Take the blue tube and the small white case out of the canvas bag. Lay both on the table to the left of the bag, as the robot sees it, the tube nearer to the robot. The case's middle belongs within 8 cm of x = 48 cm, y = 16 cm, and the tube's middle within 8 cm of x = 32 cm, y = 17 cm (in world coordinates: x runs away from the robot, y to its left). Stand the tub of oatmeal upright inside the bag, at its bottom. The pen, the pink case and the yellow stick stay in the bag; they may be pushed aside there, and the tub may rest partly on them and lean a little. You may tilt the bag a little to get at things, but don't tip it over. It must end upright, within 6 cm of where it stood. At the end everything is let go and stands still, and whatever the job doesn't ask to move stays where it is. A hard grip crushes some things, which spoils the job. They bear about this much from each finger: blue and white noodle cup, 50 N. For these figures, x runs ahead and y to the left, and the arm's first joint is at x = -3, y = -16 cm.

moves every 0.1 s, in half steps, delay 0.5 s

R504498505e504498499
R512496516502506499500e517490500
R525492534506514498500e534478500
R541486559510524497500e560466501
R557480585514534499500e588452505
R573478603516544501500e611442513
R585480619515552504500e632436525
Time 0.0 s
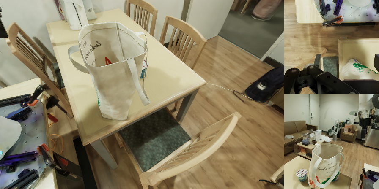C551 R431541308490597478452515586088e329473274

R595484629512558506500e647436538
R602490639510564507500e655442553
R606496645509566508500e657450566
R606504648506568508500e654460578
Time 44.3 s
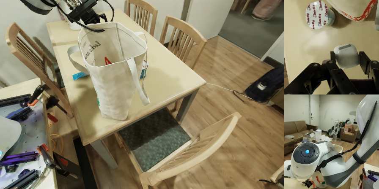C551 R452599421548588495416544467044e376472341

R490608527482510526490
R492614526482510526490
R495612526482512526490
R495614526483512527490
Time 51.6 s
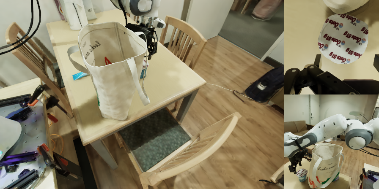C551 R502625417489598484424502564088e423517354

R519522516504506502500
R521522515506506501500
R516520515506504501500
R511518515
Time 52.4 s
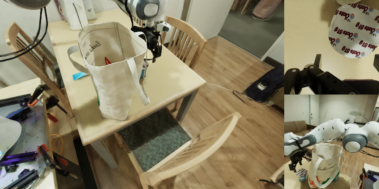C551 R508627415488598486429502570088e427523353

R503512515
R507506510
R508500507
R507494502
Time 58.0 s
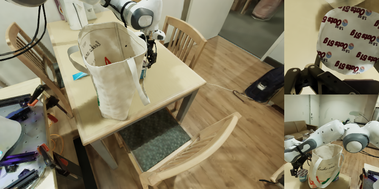C551 R502637415488598487428500569086e425522354

hold
hold
hold
hold
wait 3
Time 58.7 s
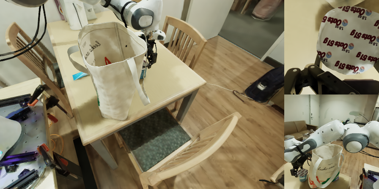C551 R502637415488598487429500570086e425522354

hold
hold
hold
hold
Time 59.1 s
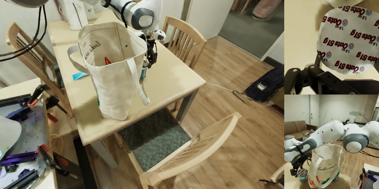C551 R502637415488598487429500570086e426522354

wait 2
R506458501508496511490
R512414503517492523490
R527370503532490526490
R541336505543492525490
R543318501551496519490
R521358502539496513490
R513360501540496510490
R502360499543498508490
R504346495549500506490
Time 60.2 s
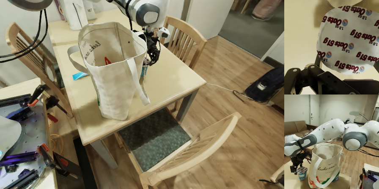C551 R505630415480598494428490569086e429521350

R509330481553504501490
R509322471555508497490
R499322461551510492490
R489326454547512490490
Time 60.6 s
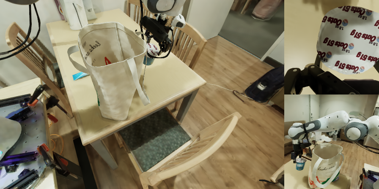C551 R514611415476596513430473566086e434514342

R473332443539514489490
R460336435532516486490
R445346421523518483490
R431354412517520483490
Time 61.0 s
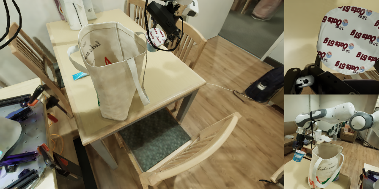C551 R521587414476588540433455559086e434501331

R431398429509514486490
R418412419501514487490
R410418405492516486490
R407430400486518488490
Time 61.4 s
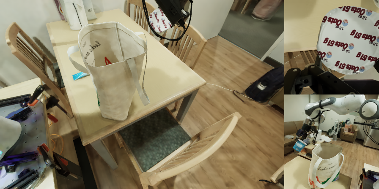C551 R525566408483580558436447555086e429487321

R404436397480518490490
R402446400476518491490
R417464424481514491490
R417474427478512494490
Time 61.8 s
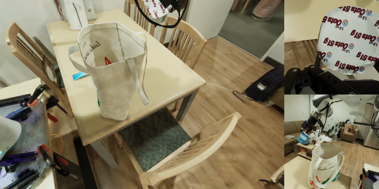C551 R520546398495578563437448559086e414472312

R414482424474512495490
R413482418469514495490
R405484418466514498490
R399486416463514500490
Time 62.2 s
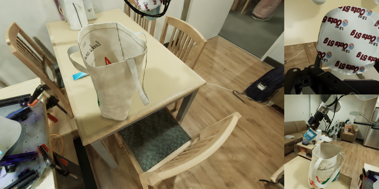C551 R511537385503583556440457568086e399463306

R406492425468512501490
R404500427465512503490
R401508426459512505490
R419510443469508505490
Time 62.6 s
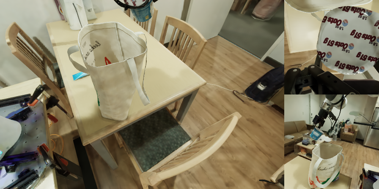C551 R503534376507590543444468576086e388460302

R421516449466508508490
R421522446461510511490
R428548456460512517490
R436568473464514519490
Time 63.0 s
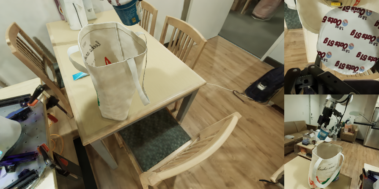C551 R493533366509597524449483585086e379458299

R455560486476510515490
R470572497488508511490
R478578504498506507490
R480588507501508504490
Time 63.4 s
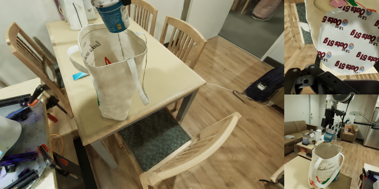C551 R484536359505600505454498589086e376458298

R482572509503506500490
R479576513504506502490
R479578515506506501490
R477588517508508501490
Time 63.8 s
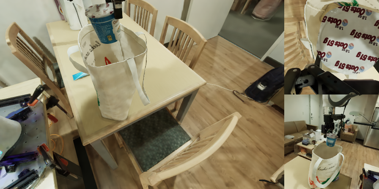C551 R480546358497600493460505591086e380458301

R478572514508508501490
R476576515508510504490
R477578517510512503490
R479586518510514503490
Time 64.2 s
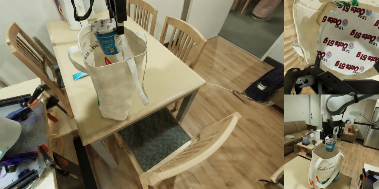C551 R480557360496600493463505593086e384459303

R478572514510512503490
R479574513508514504490
R479578513510516503490
R481578514508516501490
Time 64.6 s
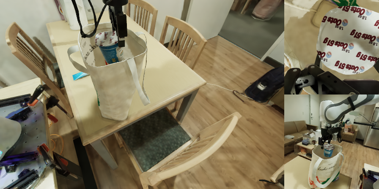C551 R479569363495600495467503594086e388460305

R479584515508518504490
R479588515508520504490
R482564509507514502490
R483560507506516501490
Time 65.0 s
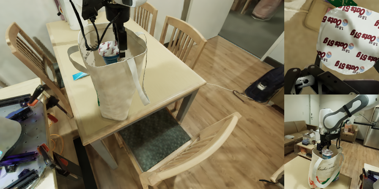C551 R479581366493600499473499596086e393462308

R483556507506518501490
R483560507507522502490
R482564506507526502490e527514510
R484568505507528502490e530516510
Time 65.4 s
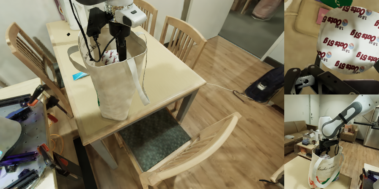C551 R478594369492600503481496598086e399464312

R482568503507530502490
R482568503505536504490
R484568502504540502490
R485570503502546503490
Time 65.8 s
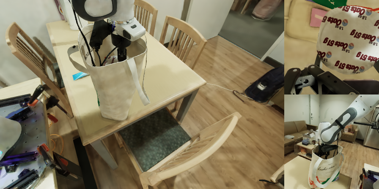C551 R478604371491599506490493599086e405467315

R484568502501546504490
R486550501501536504490
R488542501498534504490
R491532502498532504490
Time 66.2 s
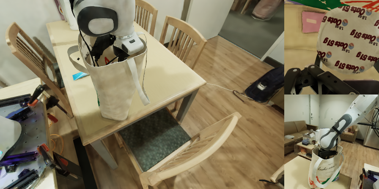C551 R478615373491599509505491599086e411472318

R494526502498530504490
R496520498498526501490
R496516495498522501490
R495514494497520502490
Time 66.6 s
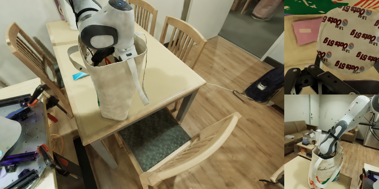C551 R477626373490599511526492596086e416476322

R494512492497518502490
R497512492497518502490
R495510494497516502490
R494508492498516501490
